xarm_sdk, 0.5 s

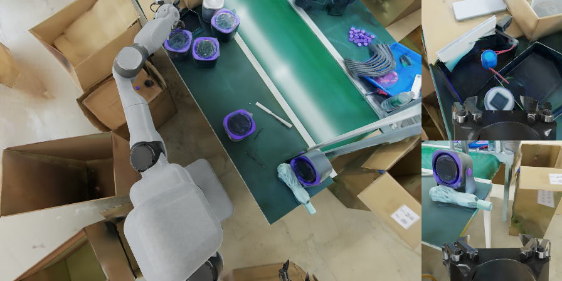R 291 -445 161, 74 31 -60, 38 -92 -1, 88. L 413 899 51, 22 47 -85, 91 -42 0, 76. Camera 134 -4 1133, 11 19 -97, 87 -50 0
right.set_servo_cartesian([291.2, -445.2, 161.3, -179.1, -52.9, 21.6])
right.set_gripper_position(850)
left.set_servo_cartesian([413.4, 899.1, 51.1, 179.7, -31.4, 65.5])
left.set_gripper_position(734)

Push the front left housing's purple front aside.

left.set_servo_cartesian([410.5, 888.5, 48.4, 179.9, -31.0, 65.1])
